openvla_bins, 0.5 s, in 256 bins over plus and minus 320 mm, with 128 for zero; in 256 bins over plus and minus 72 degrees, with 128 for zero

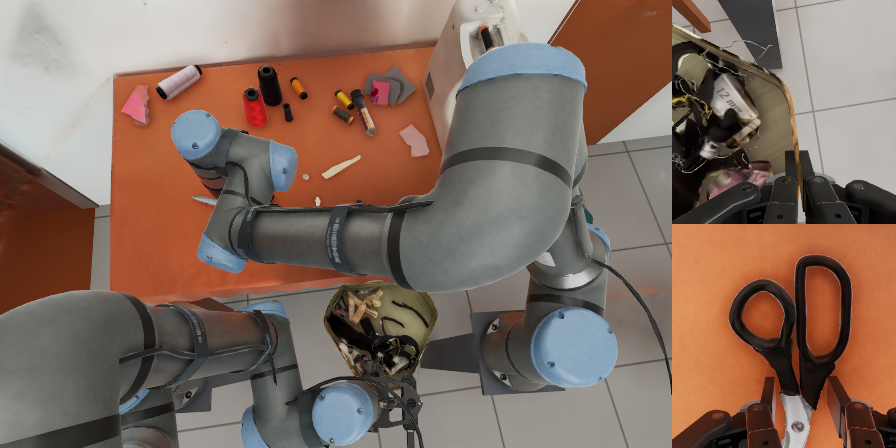R -218 -43 912, 1 32 95, 2 95 -32, 37. L 86 344 821, 26 28 92, -1 96 -29, 4. Camera 864, 0 -32 -95

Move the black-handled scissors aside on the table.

128 128 128 128 128 128 150 128 128 128 128 128 128 0
